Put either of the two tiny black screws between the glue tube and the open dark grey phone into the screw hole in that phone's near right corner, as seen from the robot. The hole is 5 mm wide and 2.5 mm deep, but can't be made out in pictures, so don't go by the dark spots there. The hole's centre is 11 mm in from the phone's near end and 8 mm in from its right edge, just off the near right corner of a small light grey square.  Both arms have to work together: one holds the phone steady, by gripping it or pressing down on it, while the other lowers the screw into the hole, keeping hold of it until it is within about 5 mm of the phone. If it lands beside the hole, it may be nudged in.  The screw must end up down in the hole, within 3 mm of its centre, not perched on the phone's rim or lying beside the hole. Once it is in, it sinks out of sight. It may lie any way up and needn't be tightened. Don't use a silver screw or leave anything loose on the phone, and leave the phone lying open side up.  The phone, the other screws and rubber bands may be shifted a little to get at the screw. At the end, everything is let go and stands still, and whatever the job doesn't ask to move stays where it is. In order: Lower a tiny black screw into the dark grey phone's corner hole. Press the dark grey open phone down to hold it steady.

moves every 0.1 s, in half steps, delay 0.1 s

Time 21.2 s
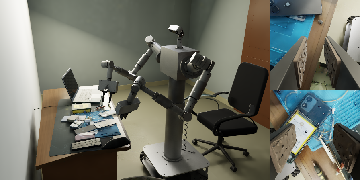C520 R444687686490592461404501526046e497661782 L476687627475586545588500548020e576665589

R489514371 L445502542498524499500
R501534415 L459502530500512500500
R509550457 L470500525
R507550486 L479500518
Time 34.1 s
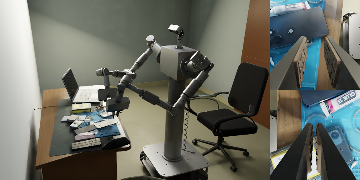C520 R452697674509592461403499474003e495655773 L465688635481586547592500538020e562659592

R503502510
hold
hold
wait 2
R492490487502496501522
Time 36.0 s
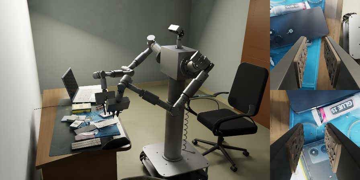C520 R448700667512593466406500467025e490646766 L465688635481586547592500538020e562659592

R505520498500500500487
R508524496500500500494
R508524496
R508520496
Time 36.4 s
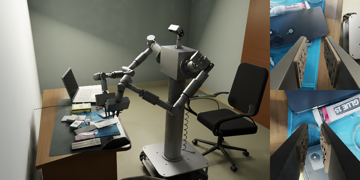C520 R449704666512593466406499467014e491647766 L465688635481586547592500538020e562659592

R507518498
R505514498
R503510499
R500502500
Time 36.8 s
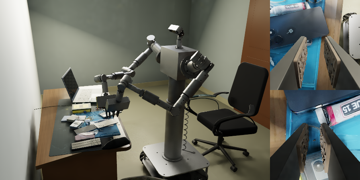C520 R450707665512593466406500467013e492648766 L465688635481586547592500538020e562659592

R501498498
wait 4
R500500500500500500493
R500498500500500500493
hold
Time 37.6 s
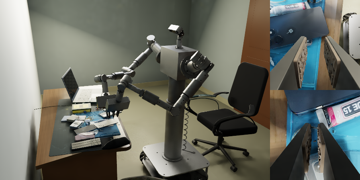C520 R451707665512593466406500467006e492648766 L465688635481586547592500538020e562659592

hold
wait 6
R500482500
R501460503
R505452527
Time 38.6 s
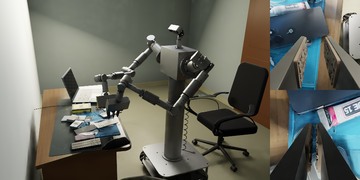C520 R452704666512593466406500466004e492649767 L465688635481586547592500538020e562659592

R509452552
R511476559
R509494552
R504502529
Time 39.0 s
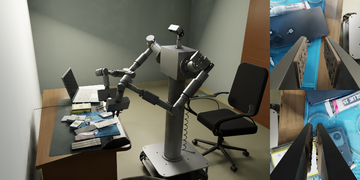C520 R453697675511593466406499466004e493653771 L465688635481586547592500538020e562659592

R501502509
hold
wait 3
R509498512 L491500520
R517496523 L483500541
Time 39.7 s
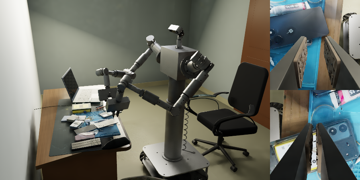C520 R453697678512593466406499466004e494656774 L465688635481586547592500538020e561659593

R530498547 L469500574
R538498565 L459502598
R537510569 L452506615
R532516565 L450510616
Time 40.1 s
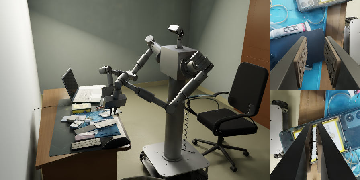C520 R460696688511593466406499466004e499662781 L458689651481586547592500538020e555658601

R522520550 L452516617
R511520536 L452520615
R505518523 L459526598
R503514516 L467530581
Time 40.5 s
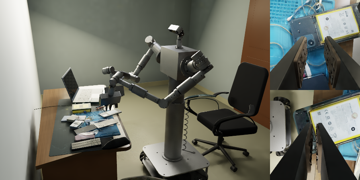C520 R463700697512593466406500466004e504668788 L447694677481586547593500538020e545654615

R502508507 L479528554
L486524533
L494512517
L498502506
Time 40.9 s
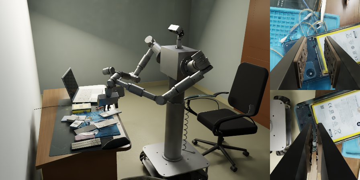C520 R464701698512593466406500466004e504669790 L444699685481586547592499538020e542652621

hold
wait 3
L503514497
L506526494
R501504504 L506528496
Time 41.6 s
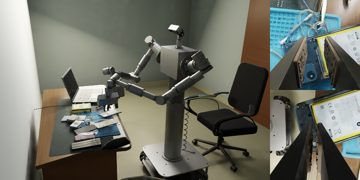C520 R464701698512593466406500466004e504669790 L444700685481586547593500538020e542653621

R501508509 L503526497
R501508509 L502518501
R499506508 L500514500
R499504504 L500506500
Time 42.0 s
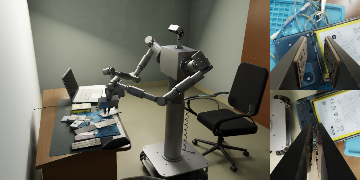C520 R464703700512593466406500466004e505670791 L444705684481586547592500538020e544654621

hold
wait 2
R501502504
R499508510
R499508510
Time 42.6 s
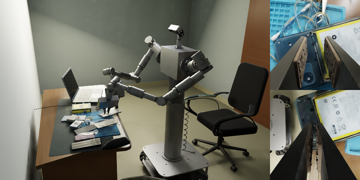C520 R464703701512593466406500466004e505670792 L444705685480586547592500538020e544654621

R499506508
R499502504
hold
hold
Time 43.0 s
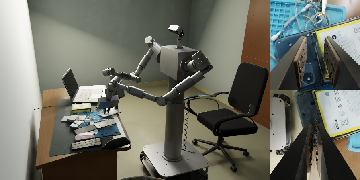C520 R464704702512593466406500466004e506671793 L444705685480586547592500538020e544654621

hold
R500500500500500500510
R500500500500500500510
hold
hold
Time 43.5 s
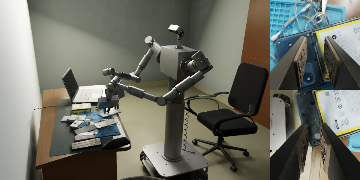C520 R464704702512593466406500466013e506671793 L444705685480586547592500538020e544654621

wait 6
R500488500 L501490498
R500474500 L500476500
R502452507 L503454492
R506438513 L507436486
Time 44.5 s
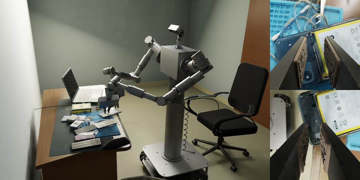C520 R464699703512593466406500466013e505670793 L445701684481586547593500538020e544654620

R513440530500500500527 L516438467500502500520
R519448547500500500527 L525448454500502500520
R518464549500500500510 L525464454500500500506
R515476541 L521478459
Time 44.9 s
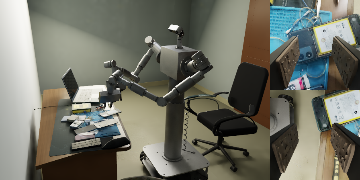C520 R467689709512593466406499466041e503670793 L448690678481586547593500537040e544654616

R512486532 L517486470
R510488525 L513488475
R505494515 L507494487
R501500504 L501498496
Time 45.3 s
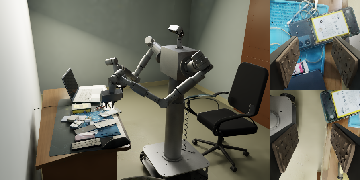C520 R469685716512593466406499466041e504671796 L452687671481586547593500537040e546655612

hold
hold
hold
hold
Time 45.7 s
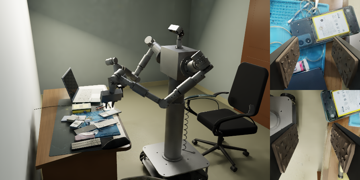C520 R469686716512593466406500466041e504671797 L452687671481586547593500537040e546655612

hold
hold
hold
hold
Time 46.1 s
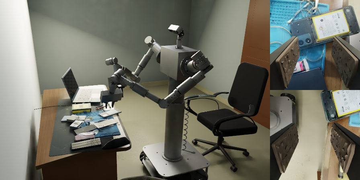C520 R469686716512593466406500466041e504671797 L452687671481586547593500537040e546655612

hold
hold
hold
hold
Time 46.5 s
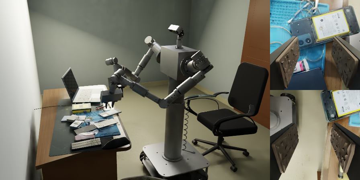C520 R469686716512593466406500466041e504671797 L452687671481586547593500537040e546655612

done
